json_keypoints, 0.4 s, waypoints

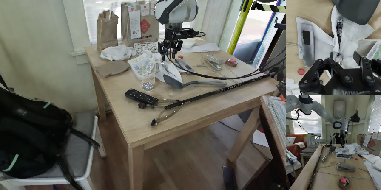R 551 -445 89, 2 1 -100, 79 61 2, 60. Camera 476 466 557, 18 -75 -63, -97 -25 2
{"arm": {"points": [549.0, -445.9, 209.2, 519.5, -469.5, 88.5, 583.0, -420.7, 90.0]}}

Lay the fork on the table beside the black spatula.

{"arm": {"points": [549.3, -450.2, 203.8, 517.4, -473.2, 83.7, 580.7, -425.2, 84.0]}}
